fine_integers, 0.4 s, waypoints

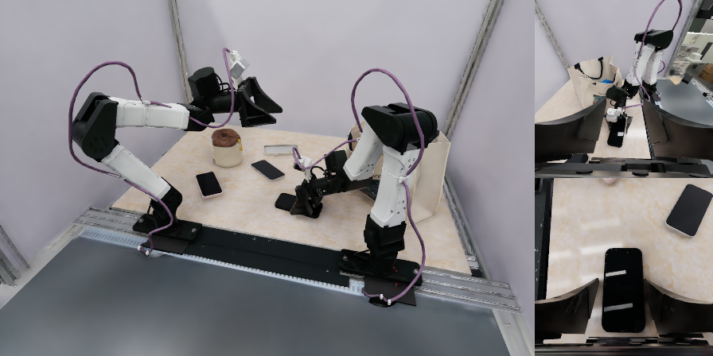R 210 -53 20, 12 86 -49, 99 -15 -3, 86. L 179 21 344, 1 -99 16, -100 0 2, 72. Camera -570 -147 668, 79 20 -57, 24 -97 0
21006,-5336,2036,-17223,-14470,-9717,8640,17911,2059,34385,11079,-10755,12665,7208

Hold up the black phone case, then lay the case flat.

21151,-5093,1436,-17108,-14553,-9994,8640,17916,2059,34382,11056,-10741,12772,7202
